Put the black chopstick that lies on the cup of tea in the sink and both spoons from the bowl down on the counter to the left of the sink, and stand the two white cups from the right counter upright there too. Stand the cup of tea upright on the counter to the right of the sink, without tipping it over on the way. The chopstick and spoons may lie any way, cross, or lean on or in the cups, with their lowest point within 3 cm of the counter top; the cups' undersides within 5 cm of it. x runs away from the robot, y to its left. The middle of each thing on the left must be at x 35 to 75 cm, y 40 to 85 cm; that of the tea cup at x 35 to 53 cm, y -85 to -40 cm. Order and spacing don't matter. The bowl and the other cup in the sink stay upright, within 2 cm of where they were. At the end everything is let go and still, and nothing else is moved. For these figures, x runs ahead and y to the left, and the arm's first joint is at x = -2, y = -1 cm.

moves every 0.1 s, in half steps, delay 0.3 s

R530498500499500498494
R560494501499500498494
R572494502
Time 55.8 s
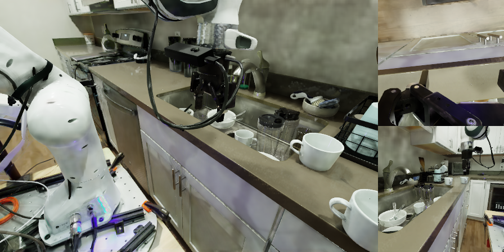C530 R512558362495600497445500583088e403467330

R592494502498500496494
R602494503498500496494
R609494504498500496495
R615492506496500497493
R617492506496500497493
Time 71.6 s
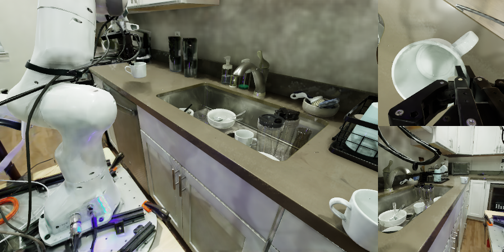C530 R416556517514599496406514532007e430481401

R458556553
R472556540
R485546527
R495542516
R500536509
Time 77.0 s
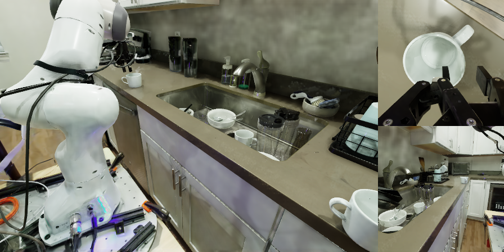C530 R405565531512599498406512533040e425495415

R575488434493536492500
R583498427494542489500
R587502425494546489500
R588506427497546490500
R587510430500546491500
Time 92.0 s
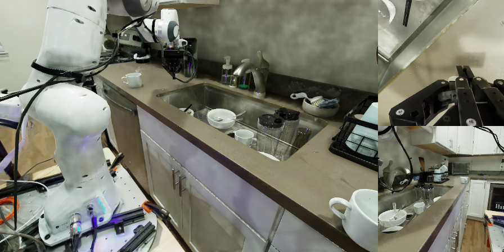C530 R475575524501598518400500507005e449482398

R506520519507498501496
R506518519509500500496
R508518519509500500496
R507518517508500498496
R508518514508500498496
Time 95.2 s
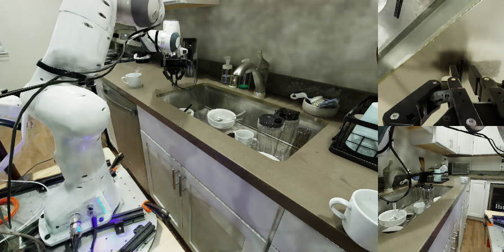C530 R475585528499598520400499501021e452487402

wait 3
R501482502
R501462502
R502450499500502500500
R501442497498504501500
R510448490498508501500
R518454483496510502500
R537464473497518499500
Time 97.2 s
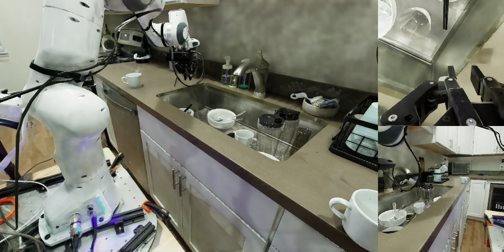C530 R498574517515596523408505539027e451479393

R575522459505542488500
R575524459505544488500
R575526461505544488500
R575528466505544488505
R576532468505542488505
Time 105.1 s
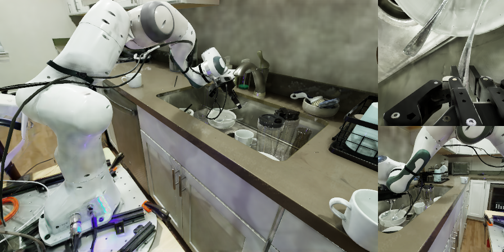C530 R570605487555583492508504600018e464504410

R485470476495502503490
R487474484
R492482490
R496496493
R501506497
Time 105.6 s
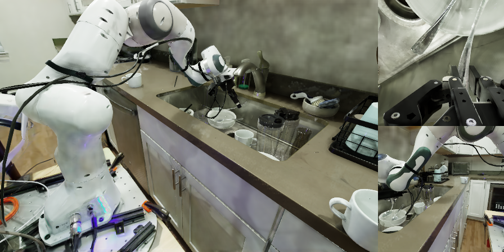C530 R569603485554584490508507599018e463502409

R504510500
R506508503
R507504505
R508502507
R507502508
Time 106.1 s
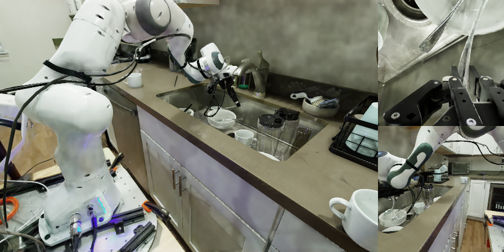C530 R567601483553584489508508599018e462499407

R507502508
R507504508
R507504508
R492488514502502499490
R476472518503504501490
R453454523504510503490
R435442519505514504490
R409424518504522507490
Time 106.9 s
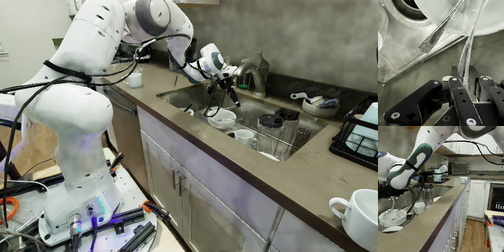C530 R567601484553584489508508599018e461499408

R391410514505526509490
R378404514506528511490
R371404514506528511490
R379416509504526511490
R392430507504524511490
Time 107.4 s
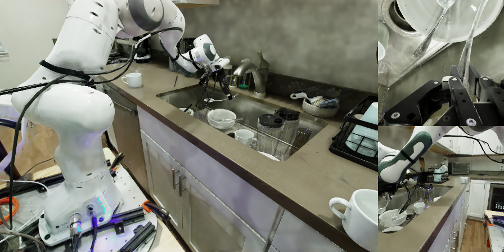C530 R554591491550586488516504599018e455495408

R404442504503524510490
R411452508503522510490
R410456510504522507490
R408460516504522507490
R405462518504522507490
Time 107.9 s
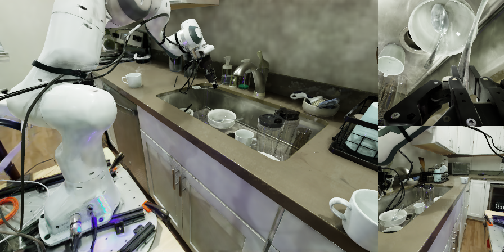C530 R534578496544589485529502596018e447489406

R404464521505522509490
R407466521503522510490
R407468521502522508490
R408470523504522507490
R409474525504522507490
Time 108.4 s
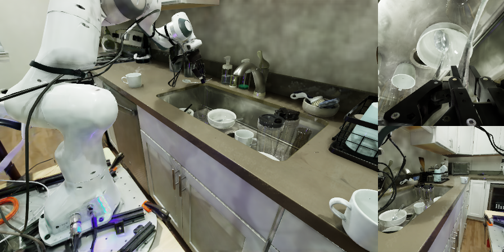C530 R518573502538591483539501592018e443488406

R410482527504522507490
R411486526501522506490
R412490527501522506490
R412496527501522506490
R411498528503522505490
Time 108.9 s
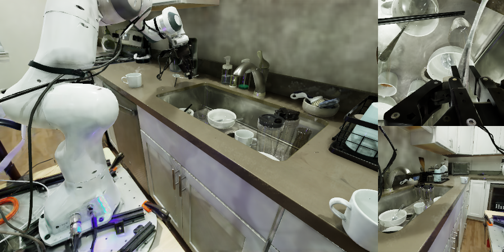C530 R500569508532593483549500587018e439488408

R412500527503522505490
R412504527503522505490
R414506526501522506490
R416510525501522506490
R420522525501520506490
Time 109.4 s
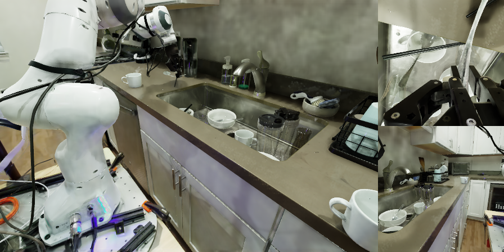C530 R483569514526595482558499582018e435490410

R430530522500518504490
R443532517500516504490
R465536510499512503490
R481534503499510503490
R494526501500508500490
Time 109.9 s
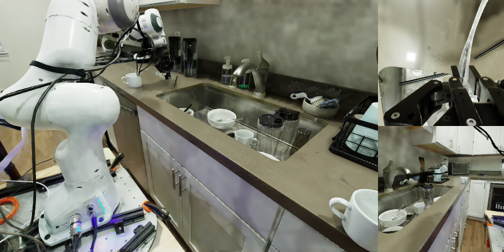C530 R467574520521596482565500576018e431494414

R499522503503508501490
R500520504503506501490
R499518503503506501490
R499518503503506501490
R499516503503506501490
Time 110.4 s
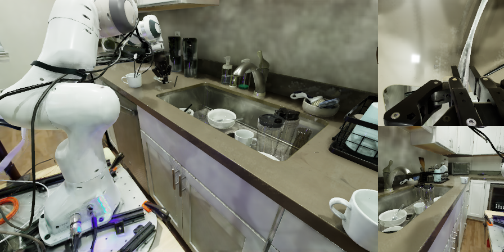C530 R463580520520596480567501574018e430497416

R500518500503504501490
R500518500
R500514500503504501490
R499508498503504501490
R499504498504504503490
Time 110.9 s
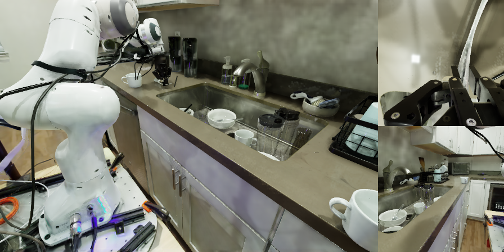C530 R463584520520596480567501574018e430498417

R499500498504506503490
R498500496504506503490
R500500496503506501490
R500500496
R499498494
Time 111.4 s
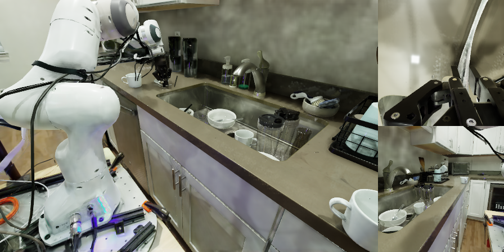C530 R463585521520596480567501574018e430499417

R499496494
R499494494
R500494496
R500494496
R503496496
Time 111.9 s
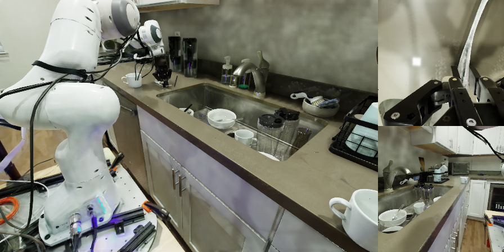C530 R463586521519596481569501572018e431499417

R504498498
R504500500
hold
hold
hold
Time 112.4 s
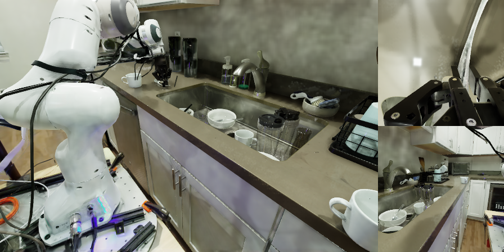C530 R463585520519596481569501572018e431498416

hold
hold
R499500503500498500514
R499500503500500500514
R501500502500500500514
R501500502500500500505
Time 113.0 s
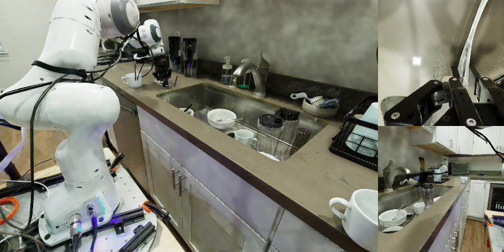C530 R463585520519596481569501573018e431498416

hold
hold
hold
hold
hold
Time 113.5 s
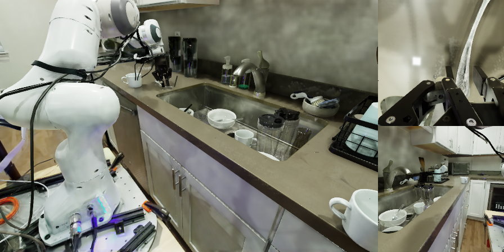C530 R463585520519596481569501573032e431498416

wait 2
R501482502
R501464502
R502450499
R503442494
R514442483
R526446477
R552456465492498498500
R572464456489498497500
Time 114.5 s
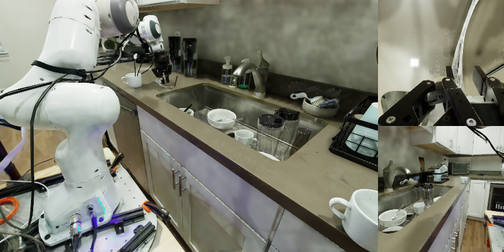C530 R463579522520597483569499572032e431497416

R575474454489498497500
R581484451490498499500
R581492449489498497500
R581496444489496497500
R579502441489496497500
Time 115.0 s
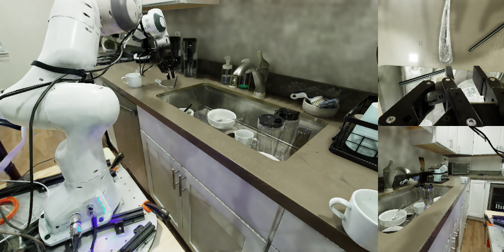C530 R474573519522596482570498572032e434495414

R579506441490496499500
R578508443492496498500
R580514447494496497500
R581518449494496497500
R578520451494496497500
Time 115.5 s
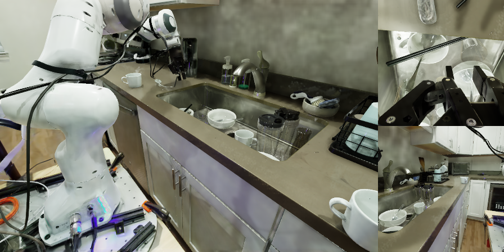C530 R490573511524594477570499571032e438494413

R578522451494496497505
R578524451494496497505
R579526452494496497500
R579528452494496497500
R580532454494494497500
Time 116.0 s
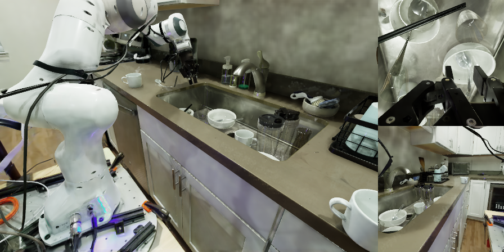C530 R506576503527593474571499571035e442494411

R579534457494494497500
R580538459494494497500
R581542460494496497500
R582542462494496497500
R582544462493496495500
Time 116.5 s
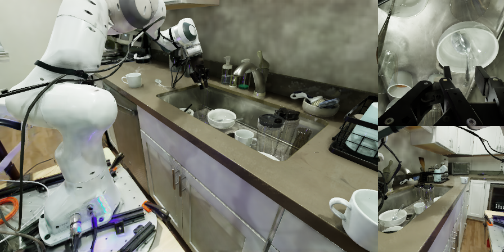C530 R521581495530591471571500571037e447494410

R583546464493496495500
R581546465494494494500
R581546465494494494500
R581548465493494495500
R578548464493496495500
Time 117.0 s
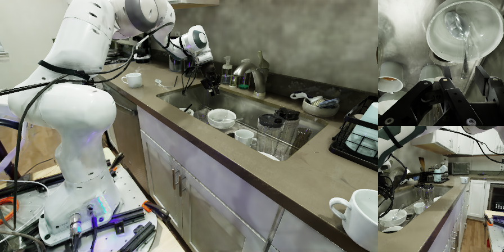C530 R536588488532589468571500570037e452497411

R575552466494496497505
R570550473494496497505
R562544480494494497500
R552538487495494496500
R542528493496494497500
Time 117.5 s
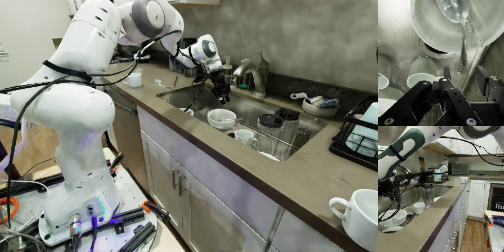C530 R550597480534588466571499570040e457502412

R534524495496494497500
R528520496496496497500
R526520497496496497500
R524520498
R524520498
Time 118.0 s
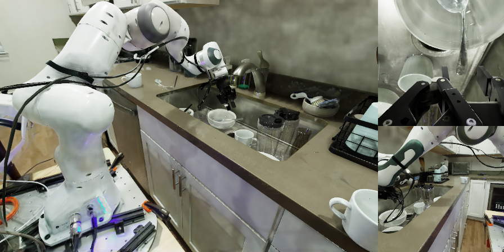C530 R557603477535587465571499570042e460506413

R523518496
R523518496
R520512498
R516508500
R514504504
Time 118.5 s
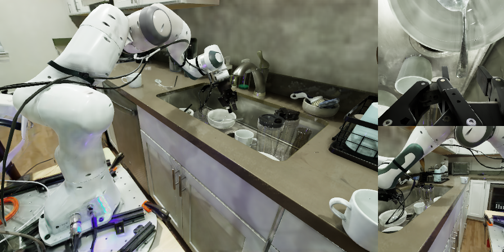C530 R559607475536587465571499570042e461507413

R514502504
R514502504
R513504502
R510504501
R508504502
R505502502
